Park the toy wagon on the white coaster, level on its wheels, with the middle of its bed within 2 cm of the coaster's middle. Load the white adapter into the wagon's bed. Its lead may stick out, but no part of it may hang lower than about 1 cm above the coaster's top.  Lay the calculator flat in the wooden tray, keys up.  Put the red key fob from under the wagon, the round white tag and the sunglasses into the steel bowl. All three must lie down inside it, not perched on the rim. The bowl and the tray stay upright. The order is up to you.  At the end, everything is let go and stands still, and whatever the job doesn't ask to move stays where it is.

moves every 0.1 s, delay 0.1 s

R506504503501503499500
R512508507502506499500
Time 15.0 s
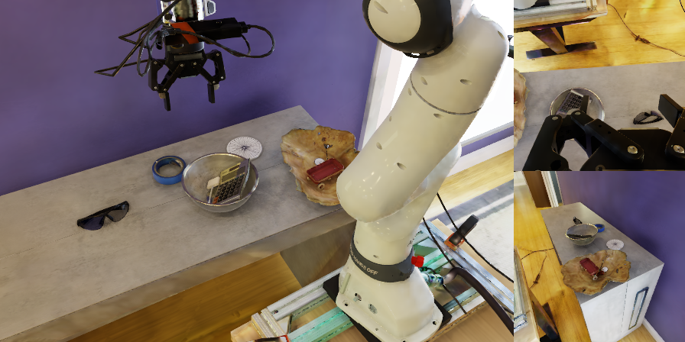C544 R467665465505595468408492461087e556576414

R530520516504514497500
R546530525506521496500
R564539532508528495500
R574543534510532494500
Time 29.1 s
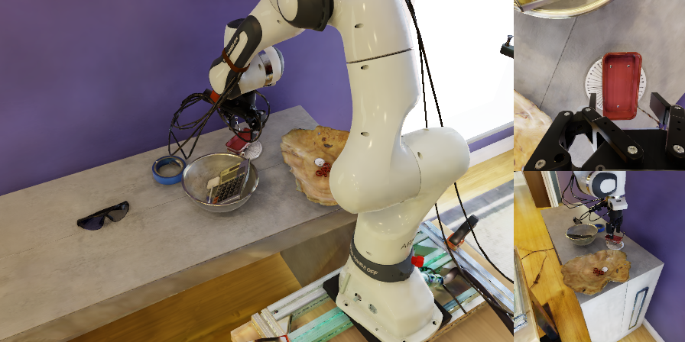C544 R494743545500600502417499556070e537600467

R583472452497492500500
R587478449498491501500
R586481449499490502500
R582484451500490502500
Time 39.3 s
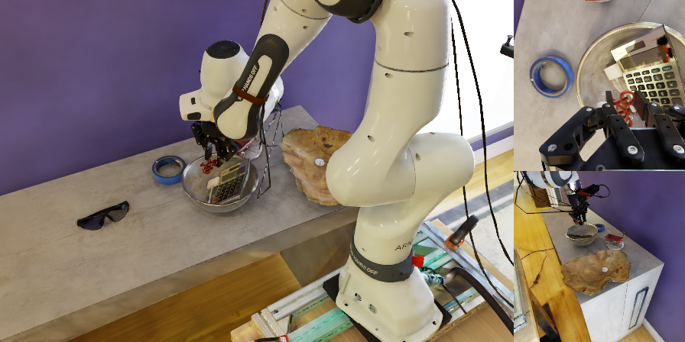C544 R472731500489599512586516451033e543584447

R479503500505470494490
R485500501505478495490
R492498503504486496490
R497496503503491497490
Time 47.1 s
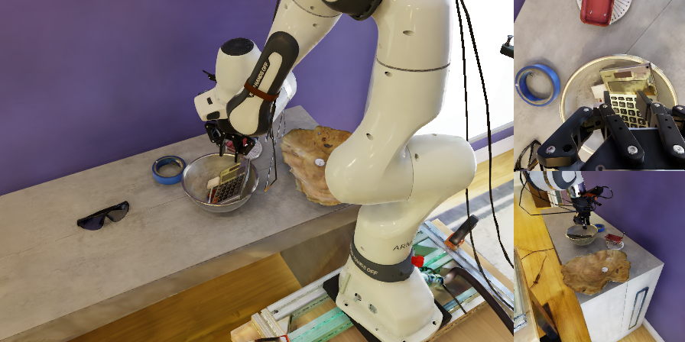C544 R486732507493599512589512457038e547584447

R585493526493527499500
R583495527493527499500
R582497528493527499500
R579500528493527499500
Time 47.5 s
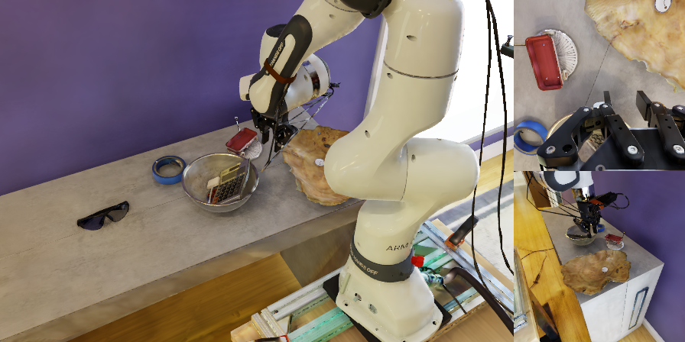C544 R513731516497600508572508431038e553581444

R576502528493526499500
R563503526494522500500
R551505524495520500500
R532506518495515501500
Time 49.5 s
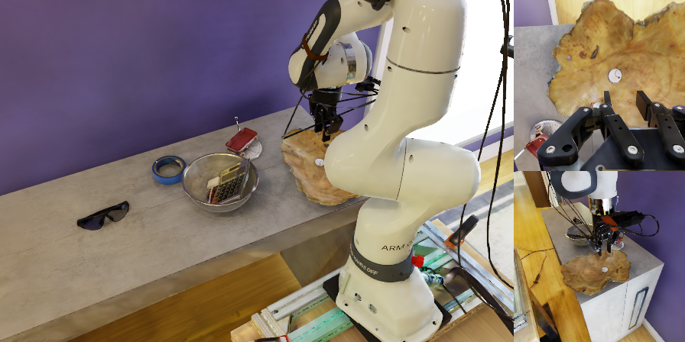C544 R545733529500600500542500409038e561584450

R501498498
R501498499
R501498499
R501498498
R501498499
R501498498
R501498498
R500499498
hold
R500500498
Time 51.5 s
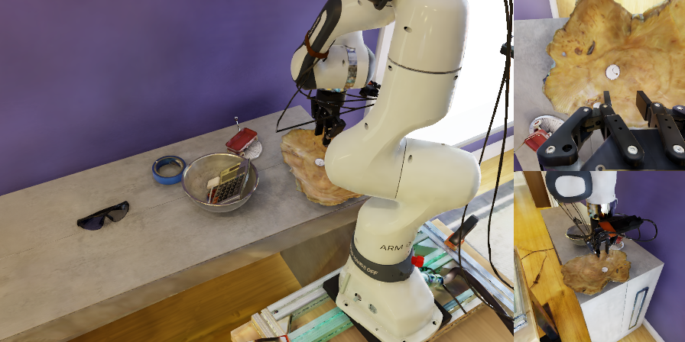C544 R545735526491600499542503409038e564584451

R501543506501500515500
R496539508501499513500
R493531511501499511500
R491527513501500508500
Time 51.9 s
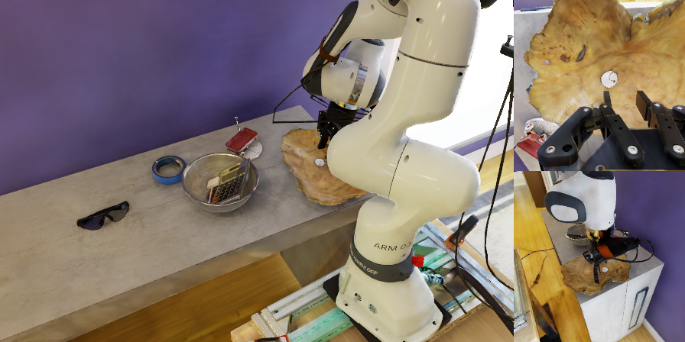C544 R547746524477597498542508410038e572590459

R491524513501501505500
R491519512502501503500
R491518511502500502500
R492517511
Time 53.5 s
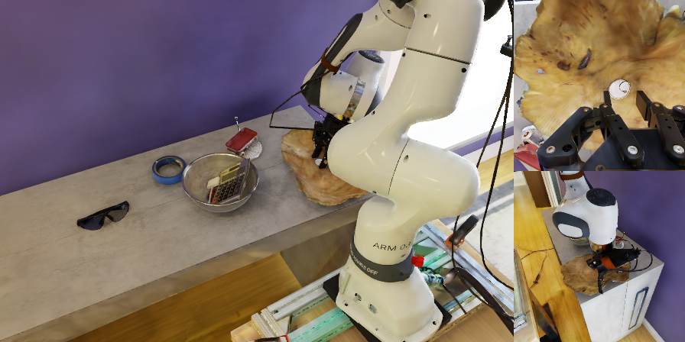C544 R544755527472596499542511410038e578598468

R499505502
hold
hold
hold
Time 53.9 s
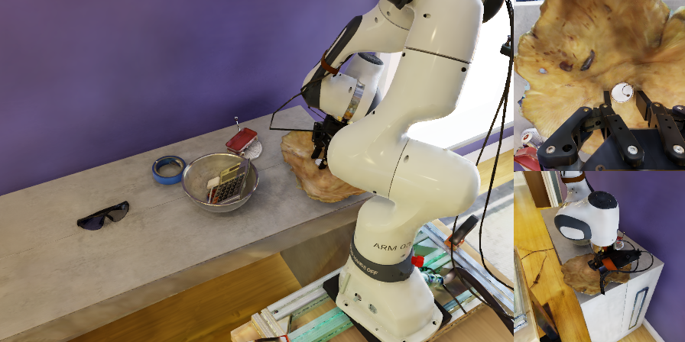C544 R544757527472596499542512410038e579599469

hold
R500502500
R500502500
R500502500
R500502500
R500502500
R500502500
R500502500
R500502500
R500502500
R500502500499502501462
R500502500499502501462
R500503499499502501465
R500503496499502500472
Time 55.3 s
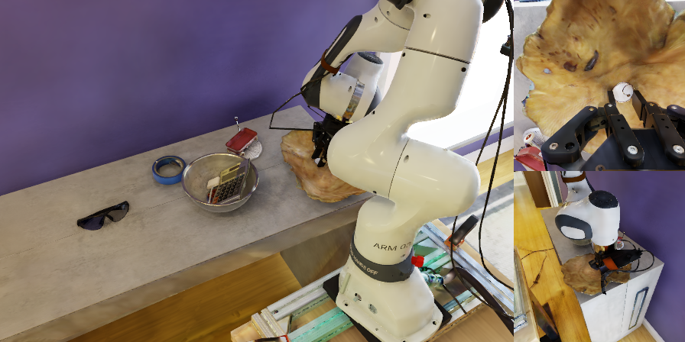C544 R543756528472596500542512410028e579599469

R500503496499501500472
R500503496499501500472
R500503496
R500503496
R500503496
R500503496
R500497496
R500491496
R493476493
R486461490499501501490
R465451481499502502490
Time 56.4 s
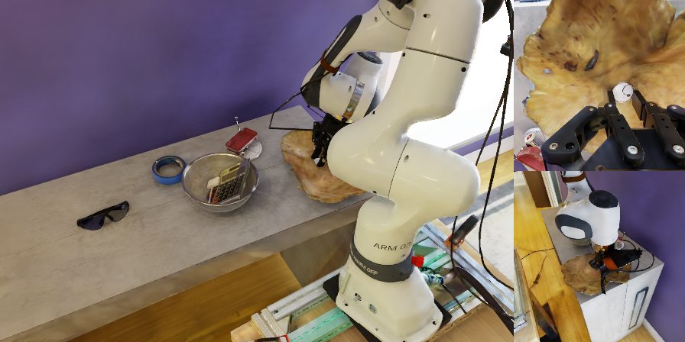C544 R542756529471596500542512410028e578599469

R450445470499503502490
R439447460500503502490
R435451453500503501490
R436455452500503500490
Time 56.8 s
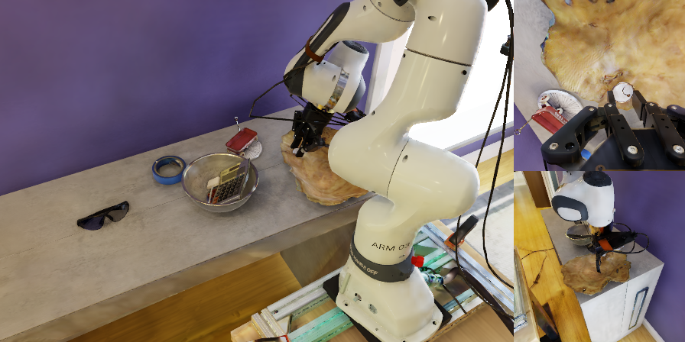C544 R524744525465594501539516409028e574593462

R440458454501503499490
R442464457502504499490
R443470459502504498490
R443481460502504498490
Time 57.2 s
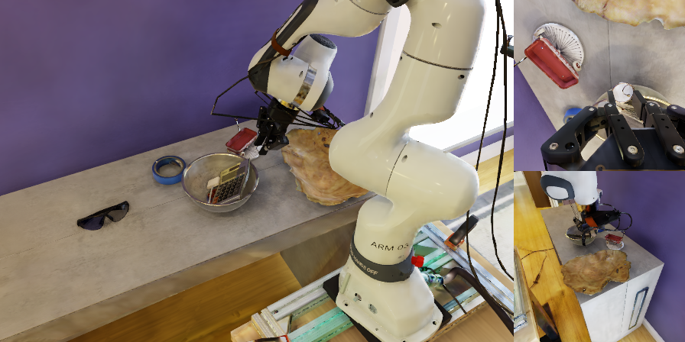C544 R499732514460592502536517408028e565586455

R441489462502504499490
R440499464503505499490
R439505466503505500490
R446510470502504501490
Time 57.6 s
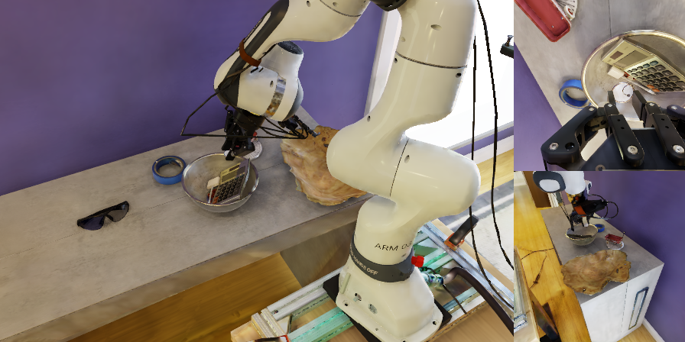C544 R479729503459591505534520408028e557585453

R453512476501503501490
R467510487500503501490
R478507495500503501490
R489503501
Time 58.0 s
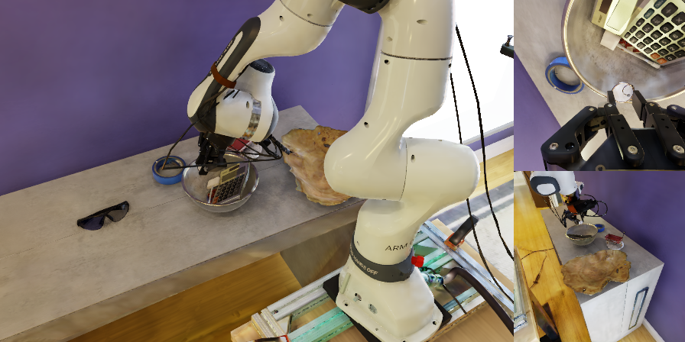C544 R464733495459591506532521407028e548589457

R497499503
R501497504
R502496503
R502496502
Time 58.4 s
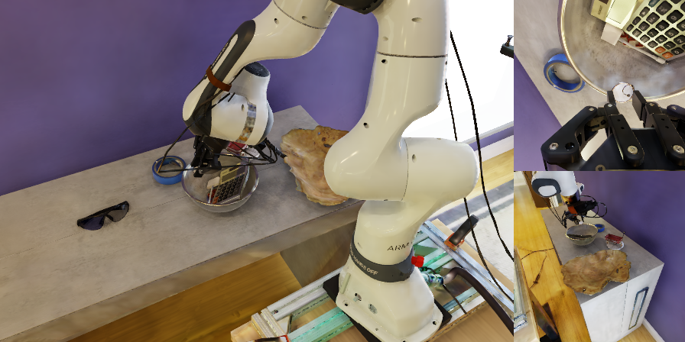C544 R462734495458590506530521407028e546590459

R502496501
R502496501
R502496500
R502496500
R502496500
R502497500
R502498499
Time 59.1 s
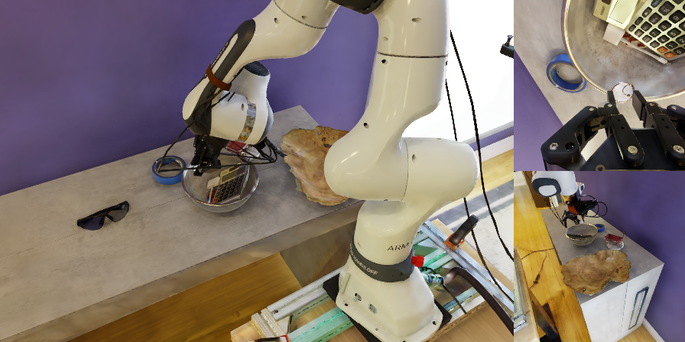C544 R462733496458590507529521407028e546590459

R503499497
R503500497
R503501497
R502501497
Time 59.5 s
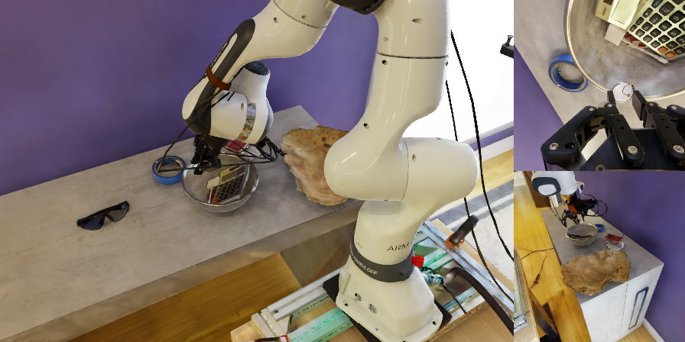C544 R462733496458591508529522407028e546590458

R501501498
hold
hold
hold
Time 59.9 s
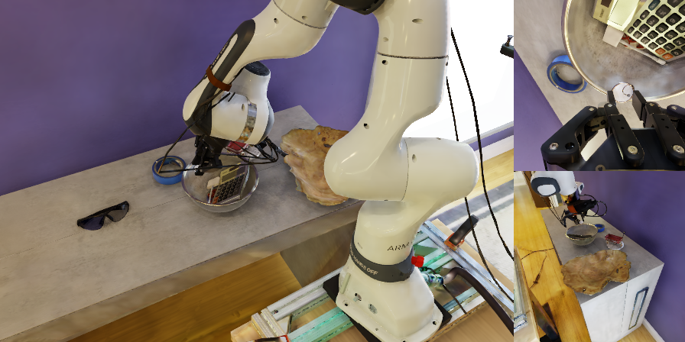C544 R463733495459591508530521407028e546590458

hold
R499504499
R499509499
R499518499500499501490
R499526499500498501490
R498534500
R497539502
R495540503
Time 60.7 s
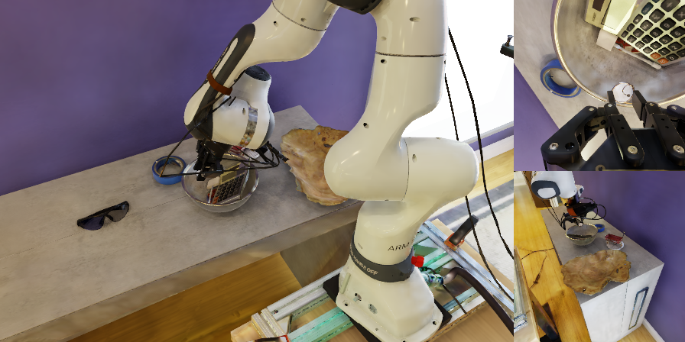C544 R464738493459591506530520407028e545593462

R493540505501498502490
R492536506501498502490
R492533507502498502490
R493526507502498502490
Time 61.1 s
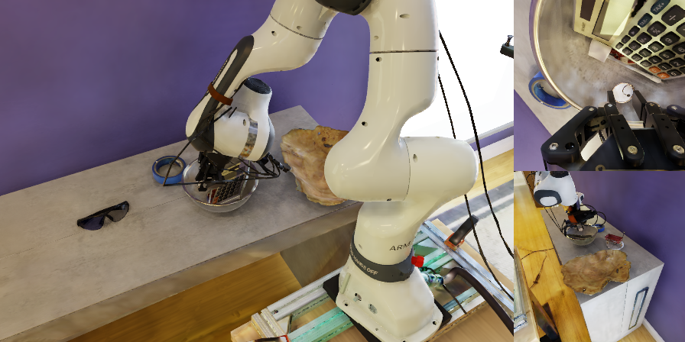C544 R464746493459591505530519406028e544599468

R493522506502498501490
R494517505502498501490
R494513506503498501490
R495510505503498501490
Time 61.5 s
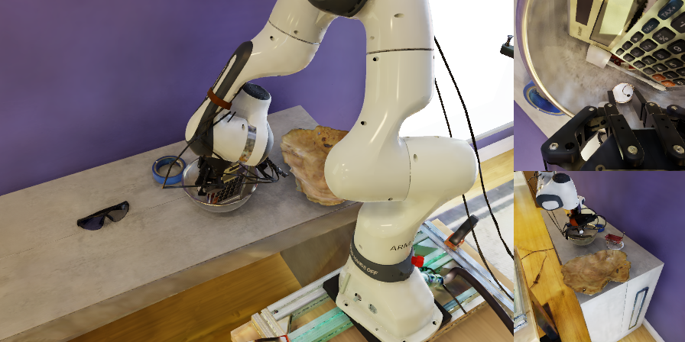C544 R463749493459591505530519406028e543602472

R496510505503498501490
R496510505503498501490
R497510505503498501490
R497510504
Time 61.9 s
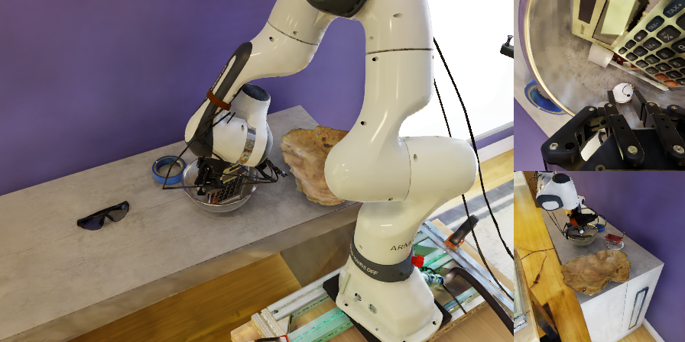C544 R463750494459591506530520407028e543603473

R498508502
R498505501
R498502501
hold
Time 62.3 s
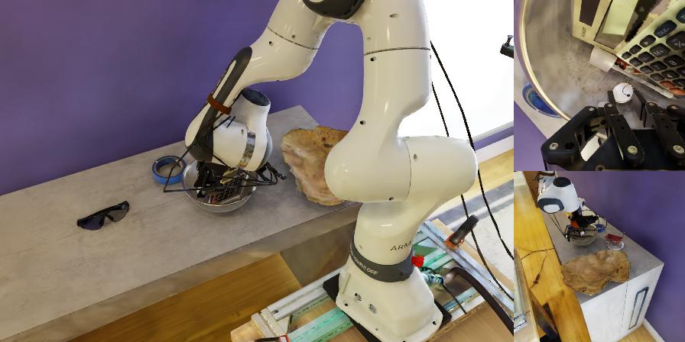C544 R462753495458590507531521407028e542606475

R500497500
R501497500
R502497499
R502497499
R502497499
R502497499
R502497499
R502497499
R502498499
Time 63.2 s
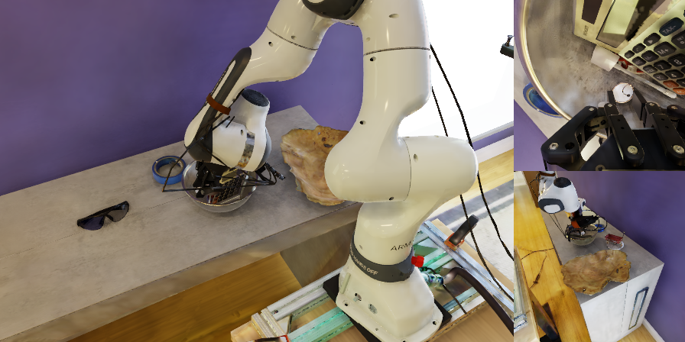C544 R462752495458590507531522407028e542607476

R502498498
R502499498
R501500498
hold
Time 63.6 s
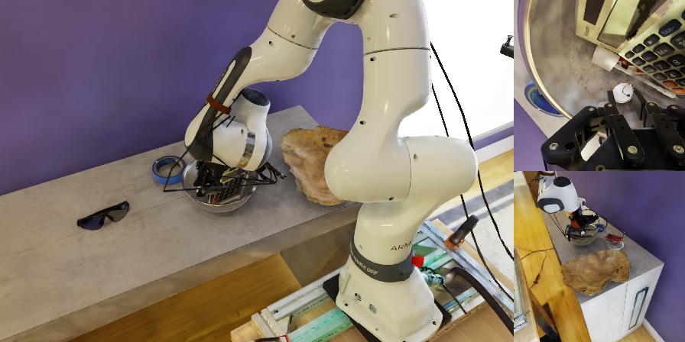C544 R462752495458590507531522408028e542606475

hold
hold
hold
R499500499499500500514
R499499499499500500508
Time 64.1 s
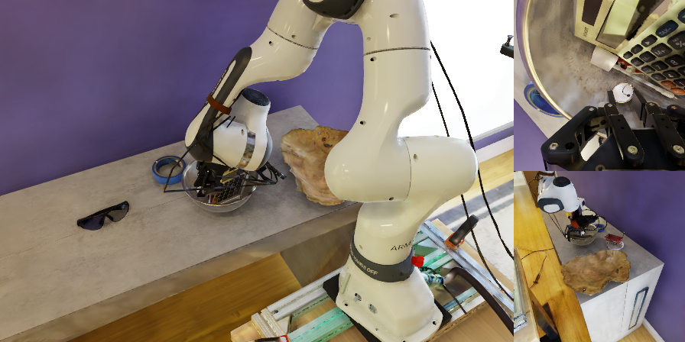C544 R462752495458590507531522408028e542606475

R499499499499500500508
R499498500
R501492500
R502486500
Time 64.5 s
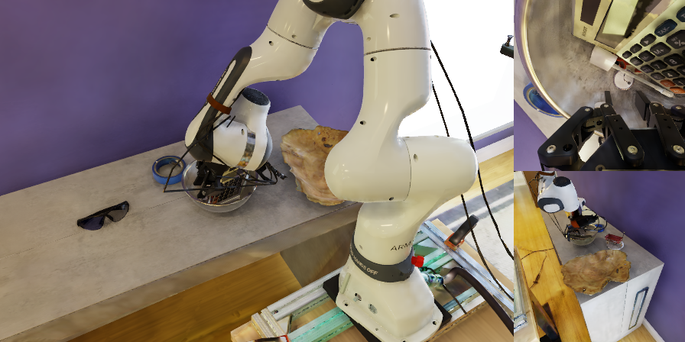C544 R462752495458591507531521407036e542605474

R508472499
R513459498
R523456498490514501500
R531458499482527502500
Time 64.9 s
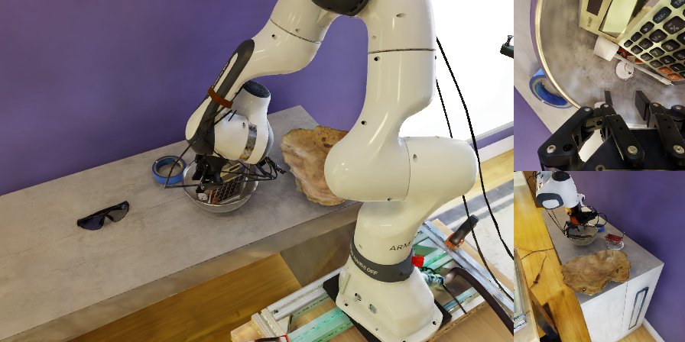C544 R462745494457590506530520407036e545600470

R537466501475537502500
R538472502472541502500
R536476502470543503500
R533476502470545504500
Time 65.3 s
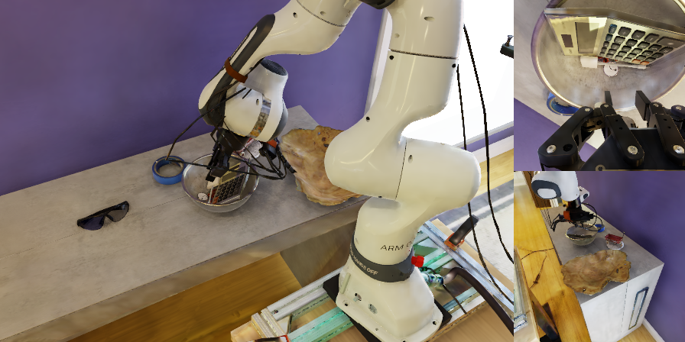C544 R473735494456590497489491401036e557590460

R531477503471545504500
R529478504471545504500
R528481505471545504500
R528482506472545504500
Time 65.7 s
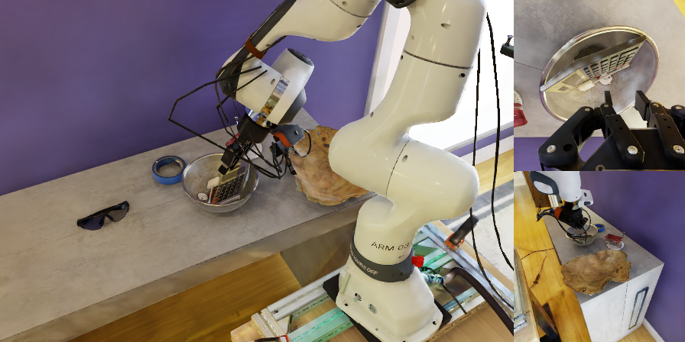C544 R482731493450586491453464420036e563586454

R528486507470544502500
R528488507469542500500
R526492508469540499500
R525494510470538498500
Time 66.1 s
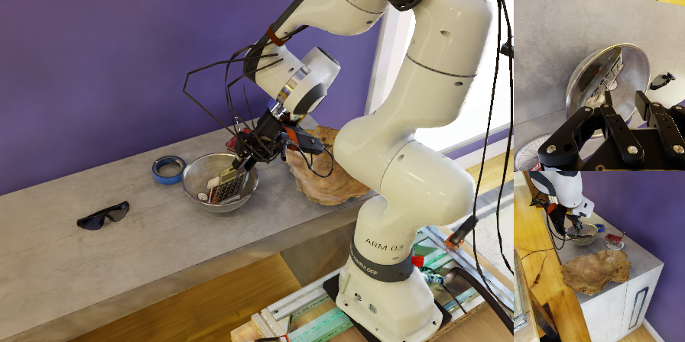C544 R492728492443581485425442470036e565582446

R521497510474533498500
R517498511477529499500
R511497510484521500500
R506497509489515501500
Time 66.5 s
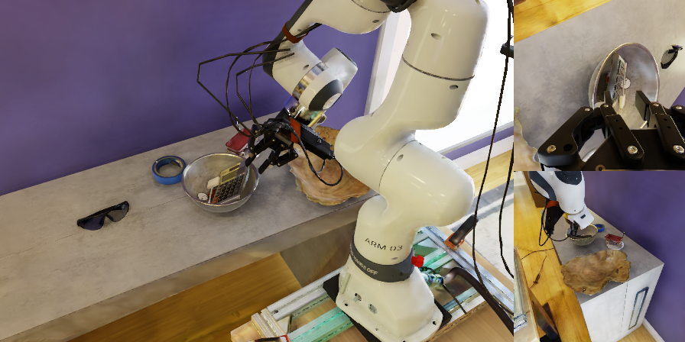C544 R499729492441579483420442511036e564581445

R501496508495508501500
R498496508498504501500
R496496508
R496496508
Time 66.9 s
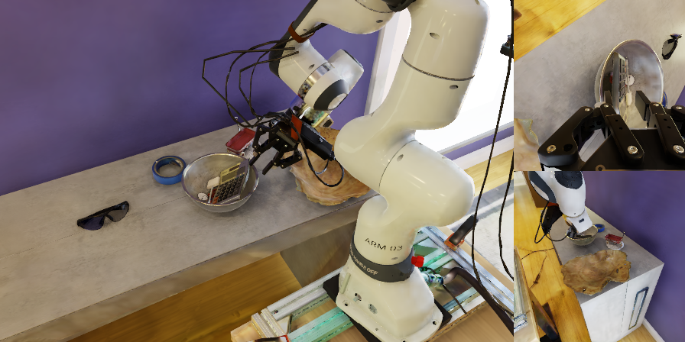C544 R500729492440578482420443519036e565581445

R496496508
R496496508
R496496508
R496496508
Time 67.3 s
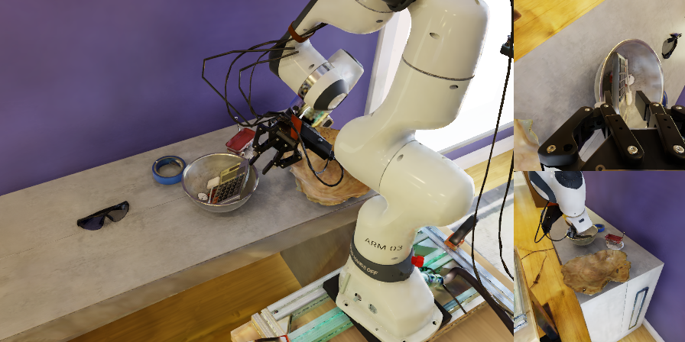C544 R500729493440578483420443520036e565581445

R497497506
R498498503
hold
hold
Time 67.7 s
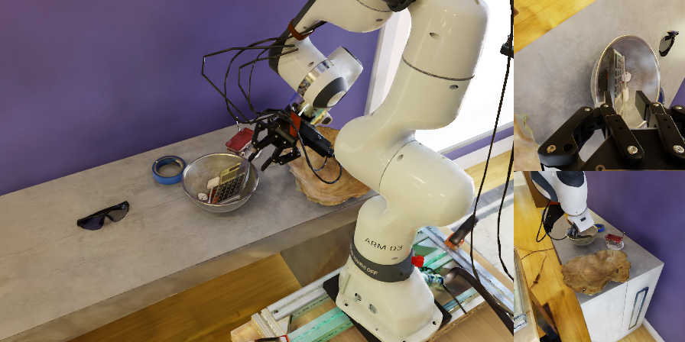C544 R500728494439578483421442519036e565581445

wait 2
R498505499500499501494
R495509498500499501494
R492515498
R489520499
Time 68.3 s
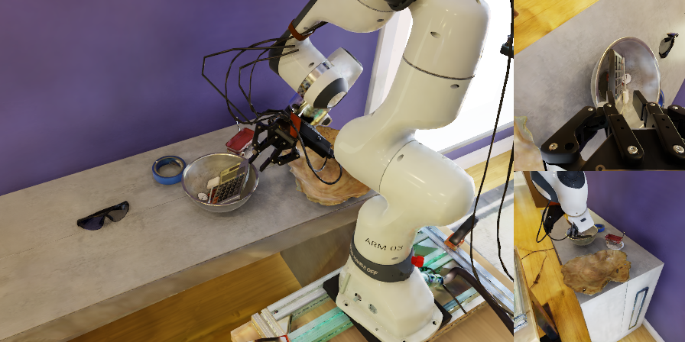C544 R499729494439577482421442519030e566582446

R487521499
R487519499
R488517500
R489516501
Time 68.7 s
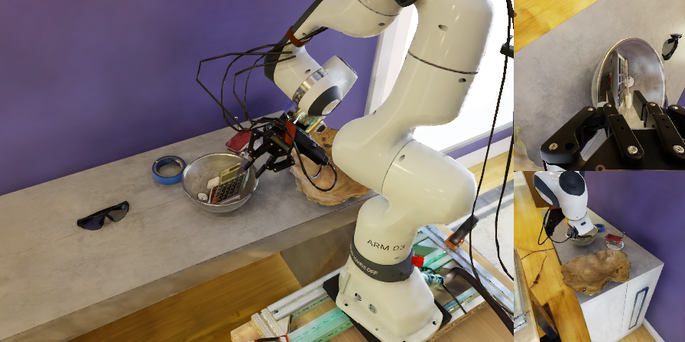C544 R496734492439577482421442519030e570586453

R490515501
R491515501
R493511501
R494511501
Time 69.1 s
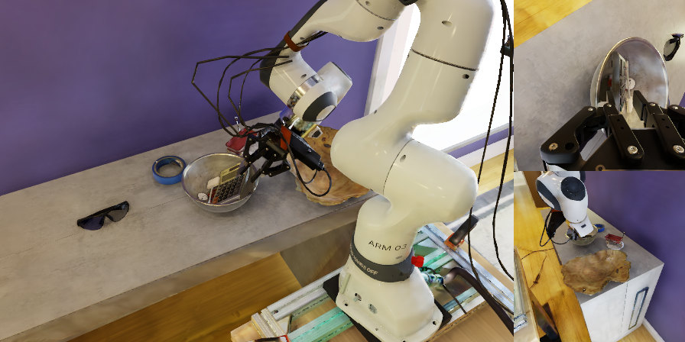C544 R493737492438576481422441519030e572590459

R495510501
R495510501
R495511501
R494511500
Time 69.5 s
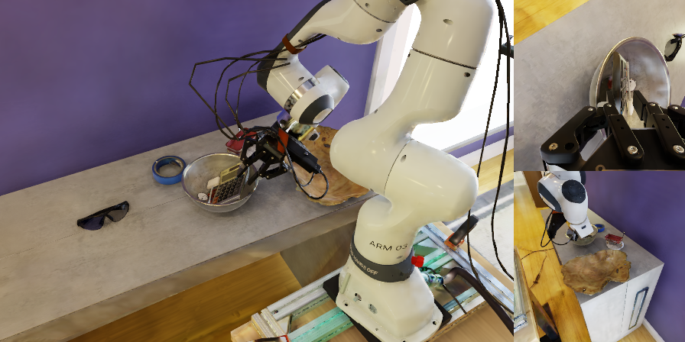C544 R492739492438576481422441519030e573592462

R494511500
R496509501
R497507501
R499506502
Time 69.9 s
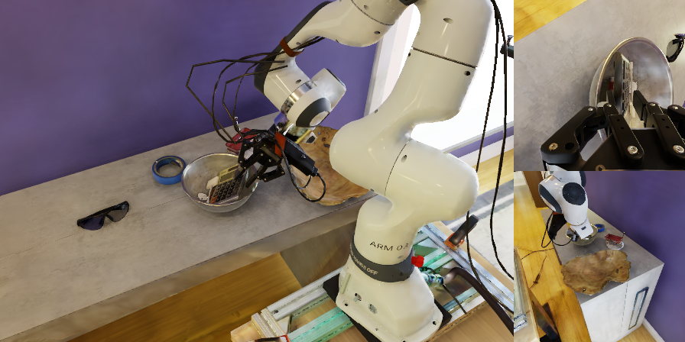C544 R490740491438576481422441519030e574594464

R500505502
R500504502
R500504502
R500503501
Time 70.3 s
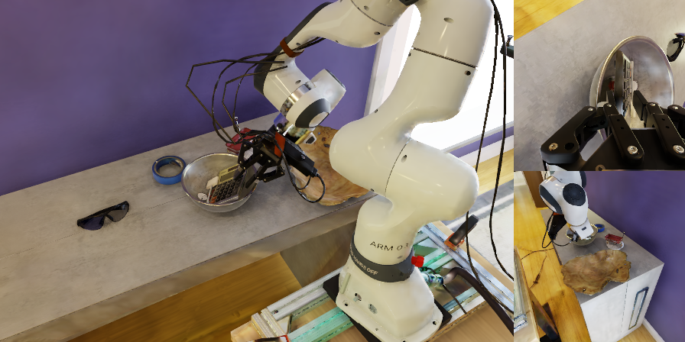C544 R490741492438576482422441519030e574595465

R500502500
hold
hold
hold
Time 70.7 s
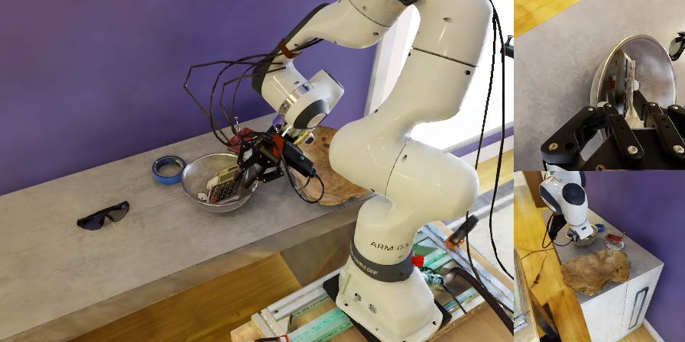C544 R490742492439577482421441519030e574595466

hold
R501500500500501500470
R501500500500500500470
R500500500500500500474
